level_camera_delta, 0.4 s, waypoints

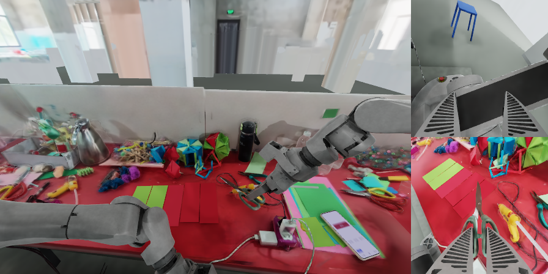R 162 471 411, -44 86 25, 68 14 72, 25. L 33 610 68, 51 69 -51, -32 -39 -86, 100. Base. Camera 612, 0 49 87, 100 1 0

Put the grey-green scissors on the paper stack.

R508435519501510514475 L500500500500500500501 B500500500
